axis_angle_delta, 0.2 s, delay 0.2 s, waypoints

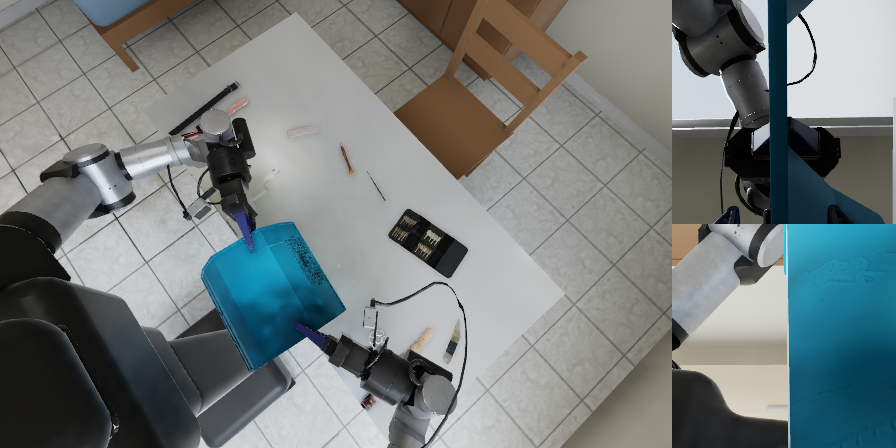R 270 -98 200, -33 95 0, 1 0 -100, 5. L 288 95 200, -37 -93 0, 0 0 -100, 36. Camera 355 -120 892, 15 20 -97, 78 -62 -1

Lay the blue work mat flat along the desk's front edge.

right position: 0.0 0.0 -0.6; rotation: -0.01 0.02 -1.00 6.2; gripper: 0.0
left position: 2.0 5.1 0.1; rotation: -0.17 -0.04 0.98 0.4; gripper: 3.7
